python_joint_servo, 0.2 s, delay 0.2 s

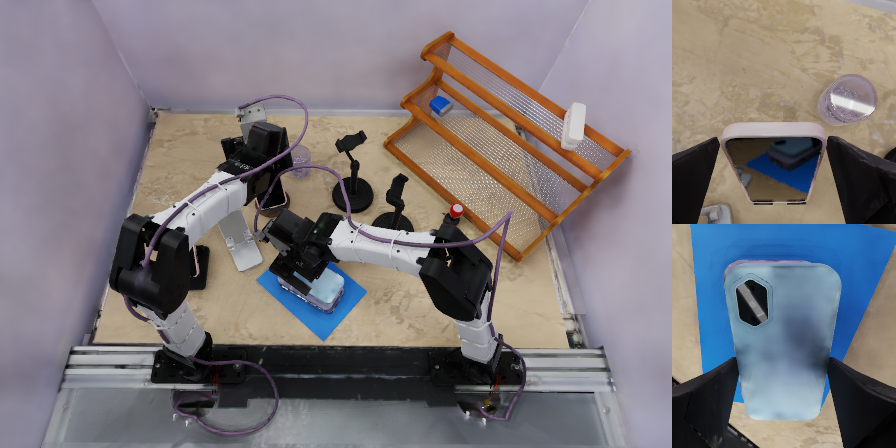R joints 62 115 87 -43 2 2, 201 67 55, 17 28 -95, 86 -52 1, 75. L joints -23 99 72 -13 -30 -24, 456 189 155, 81 20 -55, 25 -97 3, 89. Camera -152 11 957, 48 -1 -88, 0 -100 1
right.servo_j([1.077, 2.004, 1.521, -0.750, 0.037, 0.039])
right.gripper.move(0.075)
left.servo_j([-0.405, 1.721, 1.262, -0.221, -0.525, -0.427])
left.gripper.move(0.089)

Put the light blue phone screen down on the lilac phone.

right.servo_j([1.079, 2.031, 1.515, -0.741, 0.039, 0.041])
right.gripper.move(0.062)
left.servo_j([-0.405, 1.721, 1.263, -0.225, -0.524, -0.427])
